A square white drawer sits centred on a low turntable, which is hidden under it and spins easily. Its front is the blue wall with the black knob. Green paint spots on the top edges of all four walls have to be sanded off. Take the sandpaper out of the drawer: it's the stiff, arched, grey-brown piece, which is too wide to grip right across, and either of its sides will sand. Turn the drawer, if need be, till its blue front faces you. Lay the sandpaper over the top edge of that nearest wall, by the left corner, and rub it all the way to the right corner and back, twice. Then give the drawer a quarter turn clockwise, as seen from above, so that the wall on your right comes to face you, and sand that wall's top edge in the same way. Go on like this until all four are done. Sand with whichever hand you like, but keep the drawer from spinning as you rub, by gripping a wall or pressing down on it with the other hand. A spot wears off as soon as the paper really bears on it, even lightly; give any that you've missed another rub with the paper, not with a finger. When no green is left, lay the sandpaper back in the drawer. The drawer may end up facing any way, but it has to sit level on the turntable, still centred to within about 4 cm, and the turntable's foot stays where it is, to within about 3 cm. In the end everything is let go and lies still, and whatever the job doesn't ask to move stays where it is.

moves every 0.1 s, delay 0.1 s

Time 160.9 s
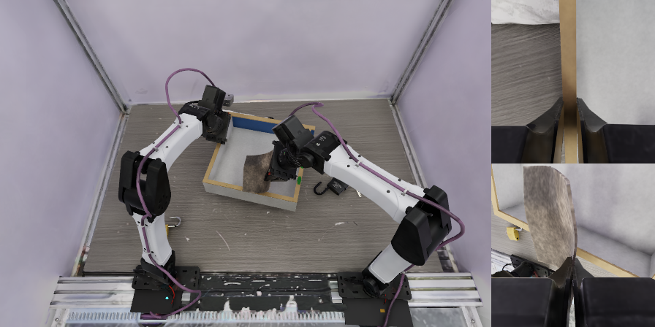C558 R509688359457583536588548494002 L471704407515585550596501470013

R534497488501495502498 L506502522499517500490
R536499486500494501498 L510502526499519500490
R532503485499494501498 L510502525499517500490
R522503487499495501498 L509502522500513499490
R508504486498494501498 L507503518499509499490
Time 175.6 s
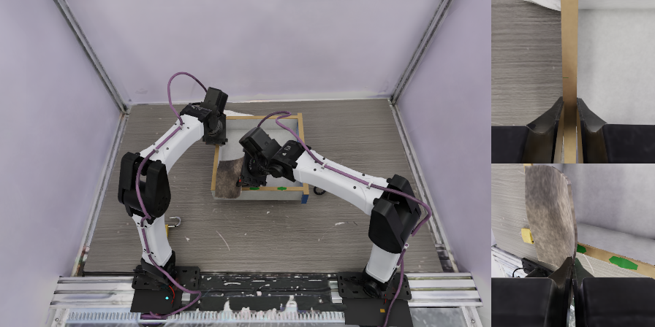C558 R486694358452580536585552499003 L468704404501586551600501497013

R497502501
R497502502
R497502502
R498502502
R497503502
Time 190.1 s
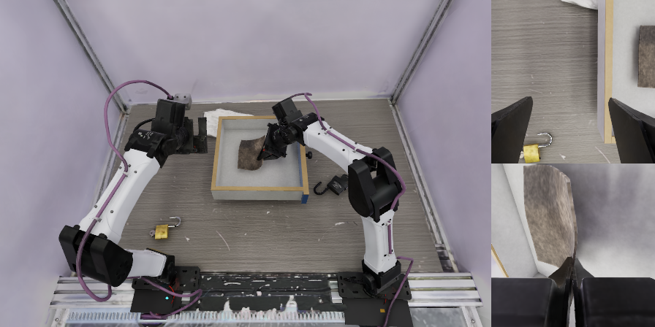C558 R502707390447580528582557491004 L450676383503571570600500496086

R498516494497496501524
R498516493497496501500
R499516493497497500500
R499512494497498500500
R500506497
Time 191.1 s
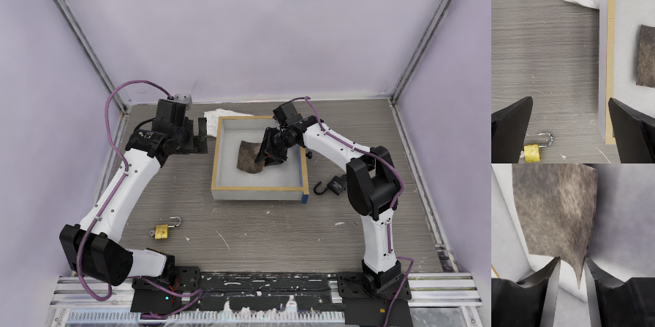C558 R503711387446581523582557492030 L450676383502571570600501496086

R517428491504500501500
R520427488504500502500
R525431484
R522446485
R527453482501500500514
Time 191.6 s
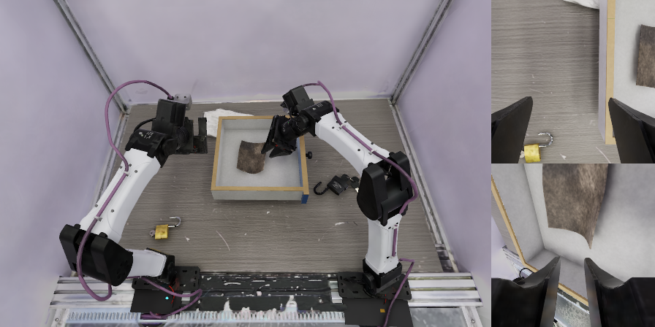C558 R509693386445580524581558492030 L450676383502571570600501496086

R530460478501500500514
R534461476501500500510
R533462477
R524471479
R519480479499500500506
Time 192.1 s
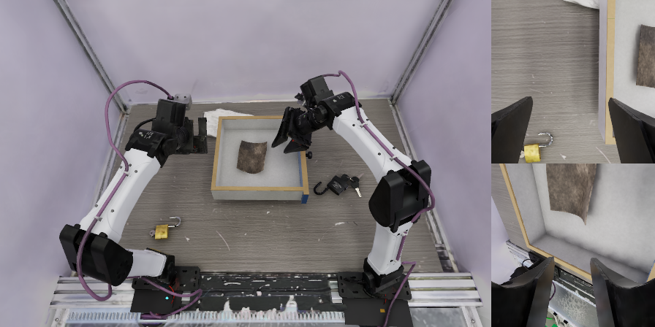C558 R518683383445579526581559493043 L450676383502571570600501496086

R516486481498499499506
R517486481498500499505
R518483483
R516481483
R515481483
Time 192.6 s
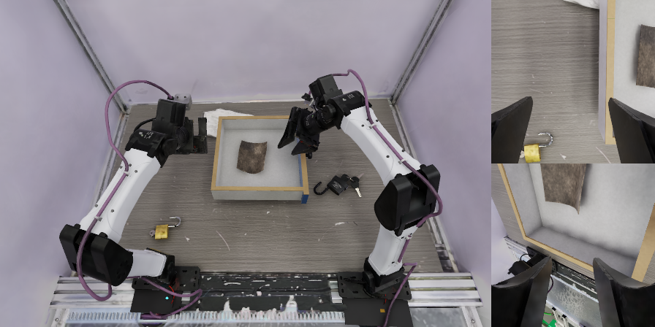C558 R523681380445580524581558493049 L450676383502571570600501496086

R514483484
R514485484
R512486485
R509487486
R507487487
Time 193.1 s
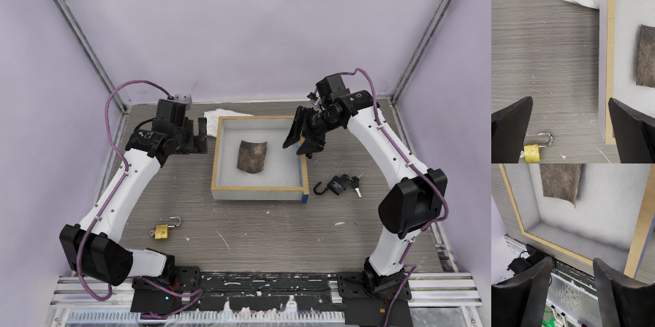C558 R526679378445580525581558493049 L450676383502571570600501496086

R506487488
R506488488
R505488490
R503492493
R501498497
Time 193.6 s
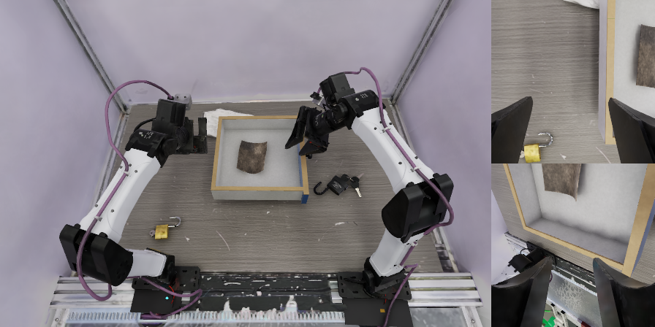C558 R527676376445580525581558493049 L450676383502571570600501496086

R500503501
R499503502
R499503503
R499503503
R499503503
R499503503
R499503503
R499502502
R499502502
R499502502
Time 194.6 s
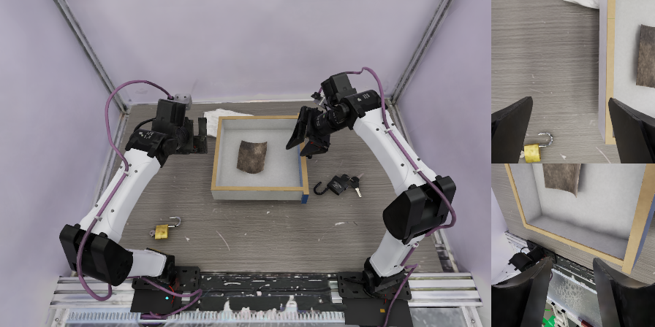C558 R527675375445580525581558493049 L450676383502571570600501496086

R499501502
hold
hold
hold
hold
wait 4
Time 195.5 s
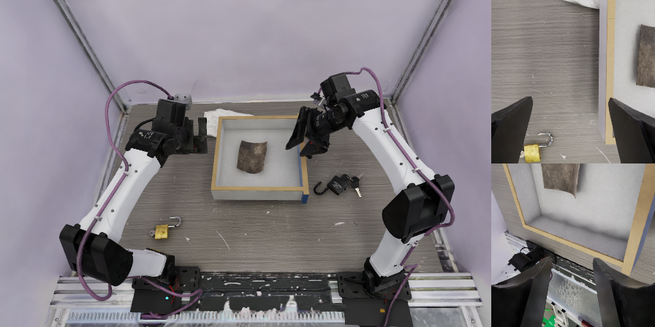C558 R527676375445580524581558493049 L450676383502571570600501496086

hold
hold
hold
hold
hold
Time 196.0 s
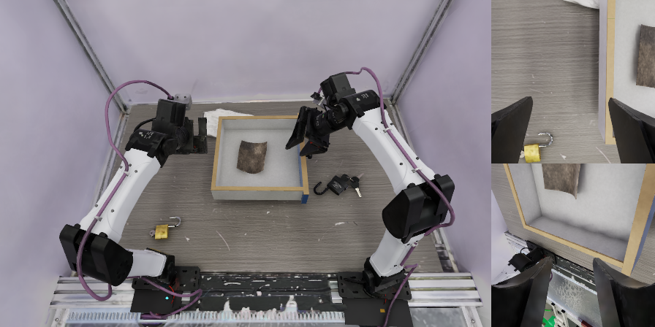C558 R527676375445580525581558493049 L450676383502571570600501496086

hold
hold
hold
hold
hold
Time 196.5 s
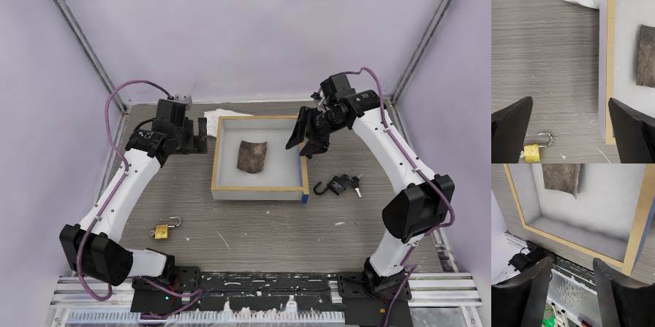C558 R527676375445580525581558493049 L450676383502571570600501496086

done
